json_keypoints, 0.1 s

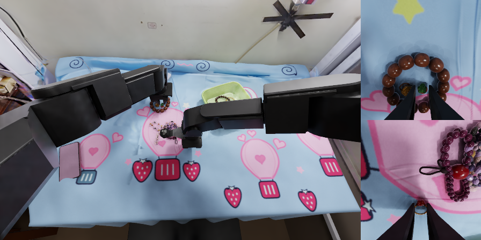R 450 -14 12, 0 0 -100, 100 2 0, 17. L 638 106 18, 0 -1 -100, 0 -100 1, 19. Base. Camera 220 25 599, 49 0 -87, 0 -100 0
{"right": {"points": [449.7, -14.3, 132.1, 431.3, -14.3, 12.1, 468.2, -13.5, 12.1]}, "left": {"points": [638.1, 106.7, 138.3, 637.7, 86.5, 18.4, 637.7, 125.1, 18.1]}, "base": [0.0, 0.0, 0.000]}

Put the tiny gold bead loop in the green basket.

{"right": {"points": [451.5, -15.2, 133.7, 437.0, -15.0, 13.7, 466.8, -14.5, 13.8]}, "left": {"points": [637.8, 106.7, 138.2, 637.5, 86.1, 18.3, 637.4, 125.4, 18.0]}, "base": [-0.1, 0.0, 0.000]}
